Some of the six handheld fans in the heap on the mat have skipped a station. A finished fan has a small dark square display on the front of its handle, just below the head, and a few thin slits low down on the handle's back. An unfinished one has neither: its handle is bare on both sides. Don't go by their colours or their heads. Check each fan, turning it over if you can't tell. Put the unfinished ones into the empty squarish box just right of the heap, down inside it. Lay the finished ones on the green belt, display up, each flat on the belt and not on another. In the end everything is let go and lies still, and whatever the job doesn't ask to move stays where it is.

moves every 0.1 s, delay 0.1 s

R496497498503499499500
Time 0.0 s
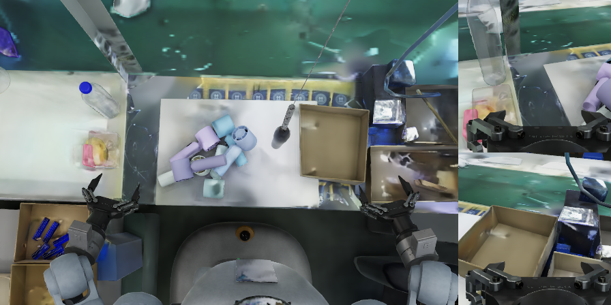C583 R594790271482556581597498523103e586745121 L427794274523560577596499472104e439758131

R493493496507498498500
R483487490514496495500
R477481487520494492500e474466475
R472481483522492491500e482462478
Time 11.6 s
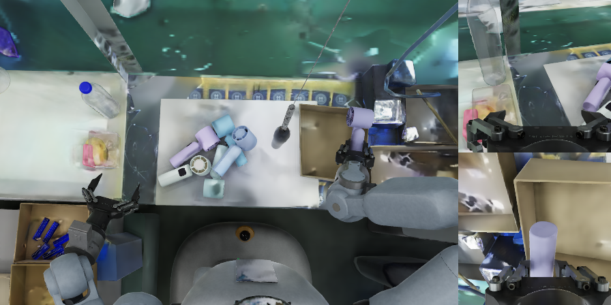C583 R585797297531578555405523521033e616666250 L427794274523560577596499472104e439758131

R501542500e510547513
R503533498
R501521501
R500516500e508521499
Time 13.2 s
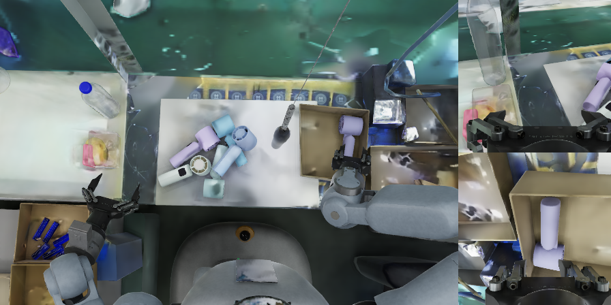C583 R582794292531578554405522522044e628678243 L427794274523560577596499472104e439758131

R498492497
R499497499
hold
hold
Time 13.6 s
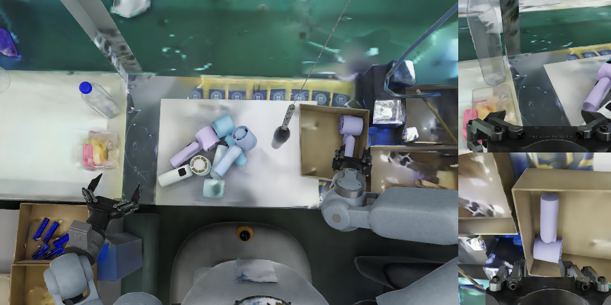C583 R582790292531578555405522522044e629676241 L427794274523560577596499472104e439758131

hold
L502499502e498500501
L506496506501503500500e492501503
L514491513503506500500e482501506
L520486519505508501500e474501509
L527483522506511501500e466500513
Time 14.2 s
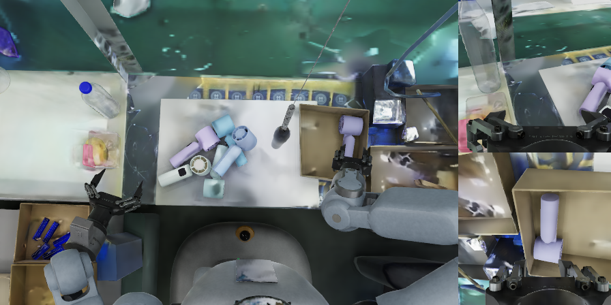C583 R582790292531578555405522522044e629676241 L431792278527558577594500467104e434758133

L535479524506514501500e459499518
L540478524506515501500e453497523
L545477523507516501500e449493527
L550478518506518501500e446489532
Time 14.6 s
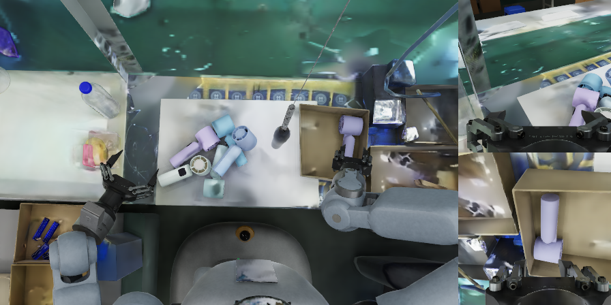C583 R582790292531578555405522522044e629676241 L445784287541552575586504450104e417757141

L554481512505519502500e444484537
L554484507504519502500e444478542
L554488500502519502500e445472546
L550494493501519504500e449466550
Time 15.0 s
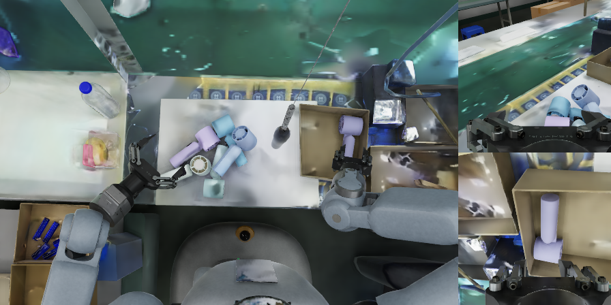C583 R582790292531578555405522522044e629676241 L466777291559548565570509430104e395749156

L546499487499519505500e453459552
L539505483497517505500e458453554
L530511480496515507500e465447554
L520517477495513508500e472442552
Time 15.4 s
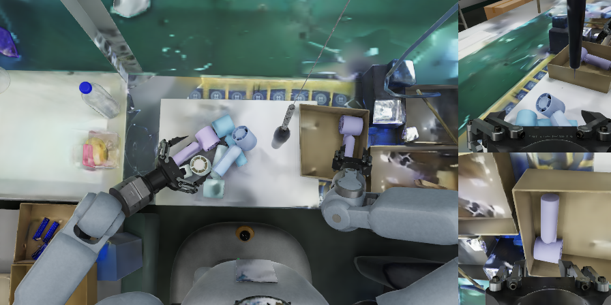C583 R582790292531578555405522522044e629676241 L485778285570555545548511413104e376729180

L511520476494511510500e480438551
L501524477493509511500e488436549
L491523479493507512500e496434545
L480524483494504513500e503434540
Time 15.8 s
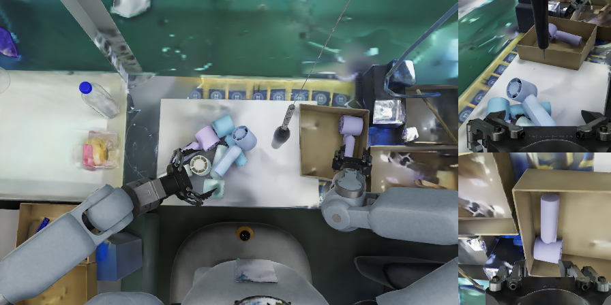C583 R582790292531578555405522522044e629676241 L487785277567567532536509407104e370707198

L473523486495502514500e509436536
L468521488495500514500e514439531
L464517492495499514500e518443527
L461514494496498514500e521448522
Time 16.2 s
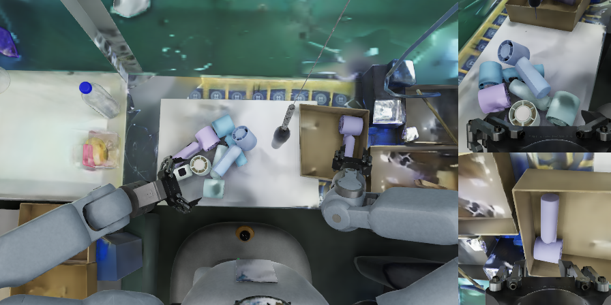C583 R582790292531578555405522522044e629676241 L476794272553581525532508406104e373681212

L460510498498497513500e522454517
L463507499499497512500e522460513
L467504500499497510500e520467511
L473502500499498508500e517474507
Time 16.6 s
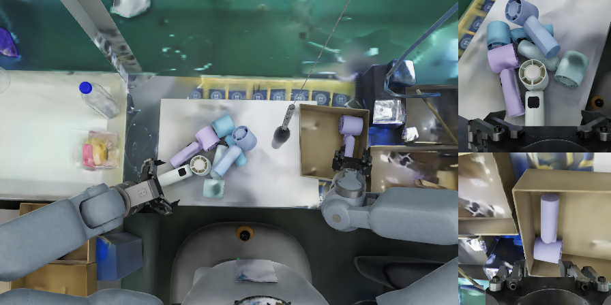C583 R582790292531578555405522522044e629676241 L460798271537590524535511407104e382664219

L479501501500498506500e513482505
L487500502500498504500e508489503
L495500501e503496501
hold
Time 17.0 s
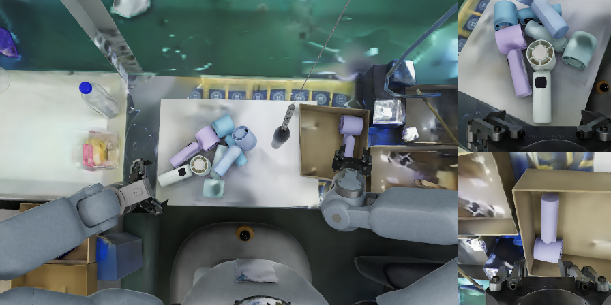C583 R582790292531578555405522522044e629676241 L453799271529592524536513408104e386657221

hold
hold
hold
L501508503498500499460
L503517505496500499460
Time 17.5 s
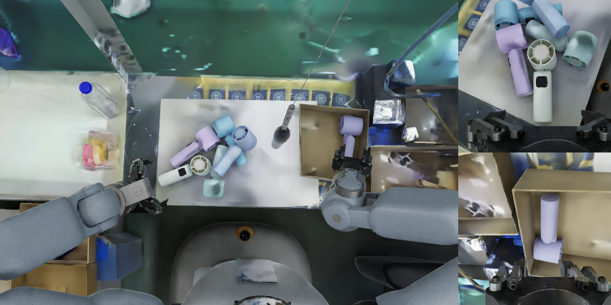C583 R582790292531578555405522522044e629676241 L453799271529593524536513408100e386658222

L503522507495500498461
L504522506494501498481
L504523507496500499492
L505523507
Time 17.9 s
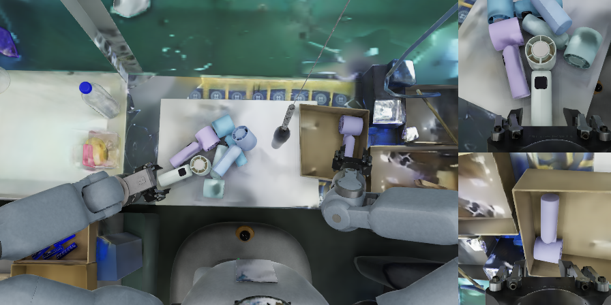C583 R582790292531578555405522522044e629676241 L455807274531593518535506407058e385665229

L506523504
L507522503
L506518503
L504514503
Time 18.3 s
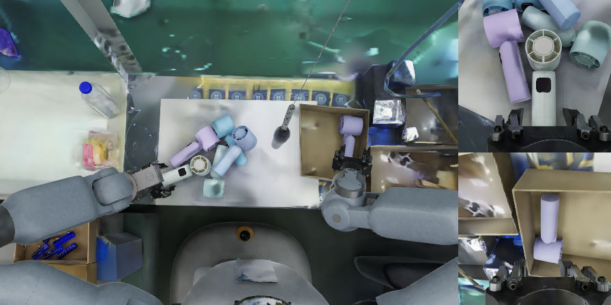C583 R582790292531578555405522522044e629676241 L458816275531593517536505407057e386672237

L502507502500500499460
L501502501500500499460
L500500500500500500460
L500500500500500500466
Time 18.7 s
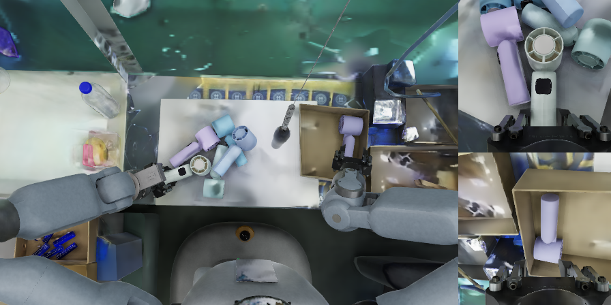C583 R582790292531578555405522522044e629676241 L459818276532593517536505407035e386674240

L500500500500500500466
L500500500500500500466
L500489500
L500479500
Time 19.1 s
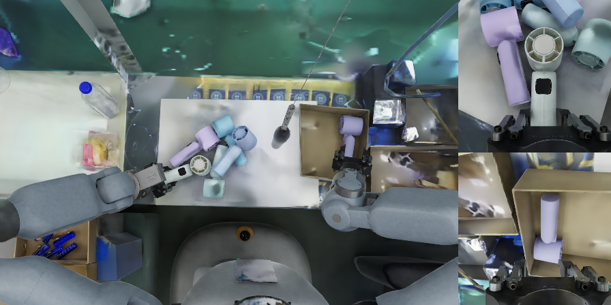C583 R582790292531578555405522522044e629676241 L458817276531594517536504407035e386672238

L502462501
L502453500
L503459501
L502472500
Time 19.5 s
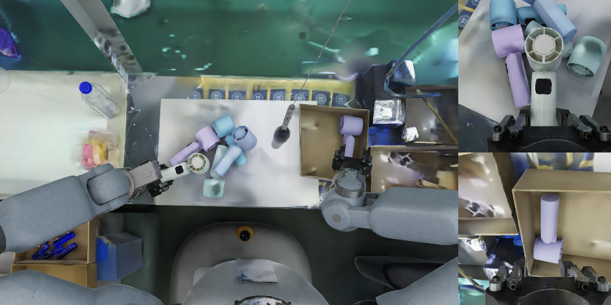C583 R582790292531578555405522522044e629676241 L458803276532593517536504407035e385665230

L500487499
L501495500
hold
hold
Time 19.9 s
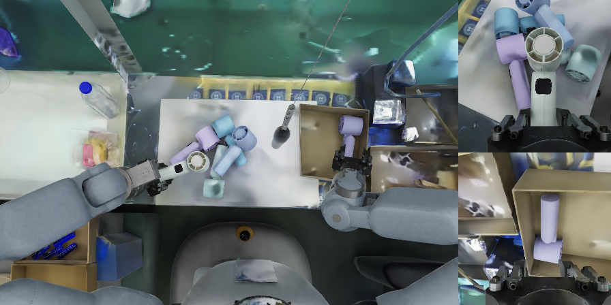C583 R582790292531578555405522522044e629676241 L459798276532593517536505407035e386662227

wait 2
L507499515500499500490
L514498531501497500490
L518499553503495500490
Re492492506 L520502563503493499490
Re491490506 L519503570504492499490
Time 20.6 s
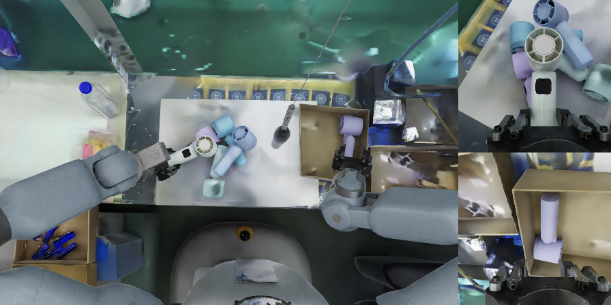C583 R582790291531578554405522522045e629675241 L465798289532593519541505409035e390663237

L518504570503492500490e534504546
L517505571503492500490e537504545
L516505574503492500490
R492496498497499505500 L514506573502491500490
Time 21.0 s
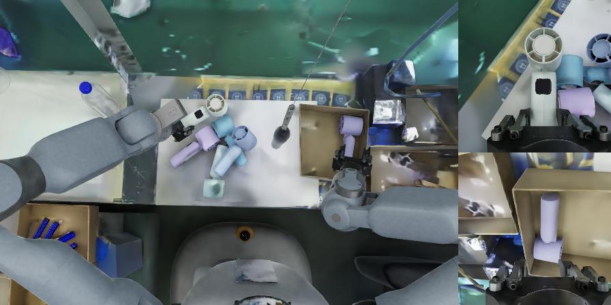C583 R582790292531578555405522522045e628673241 L473800315530592525551507414035e403666255

R485491497495498510500e515491472 L514506573502491500490
R474487494493499518500 L513508573501491500490
R466488488489499523500 L512509573501490500490
R462494485489499524500 L510510574501489500490e546523531
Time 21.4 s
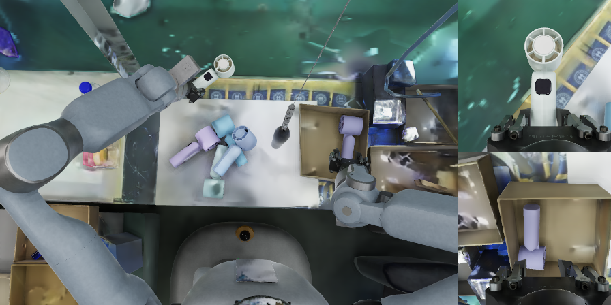C583 R571788286510590543402502518045e635674228 L481804346526592530563507422035e420674270

R462500484490500524500 L509512573501489500490e550527529
R460508480488502525500e516526477 L506516569501490501490
R458511481488503525500e512527486 L503519563501490501490
R453516483490506524500 L501521539501494501490
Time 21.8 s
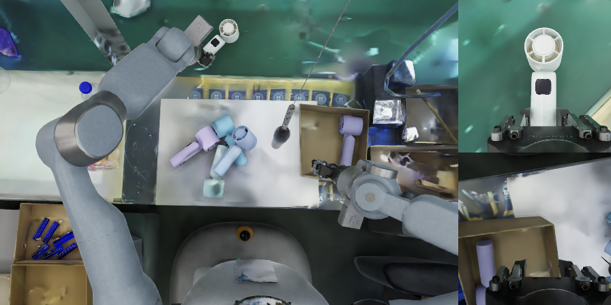C583 R556789280481593531405474520045e642681218 L485810368522592531572507430035e435684279

R448519484491508524500 L499521520501497500490
R444519489494509523500 L497519506
R442518495497512522500e493526531 L499514503
R440515502501513520500e488533538 L500505503501500500514
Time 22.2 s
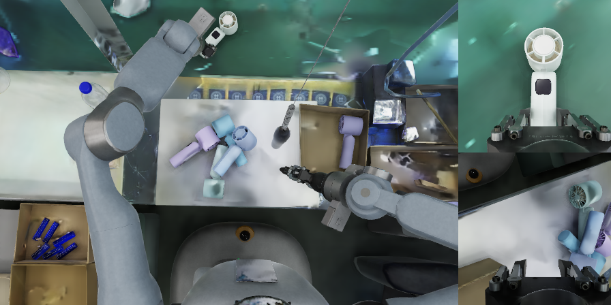C583 R534795276452584527423445533045e641689224 L485818374520592532574507434035e441695282

R439513506503513519500 L499501503501500500512
R448509509504511515500 L499499502501500500510
R459507510505510511500 L499499502
R474504508504506507500e488530517 L497489497
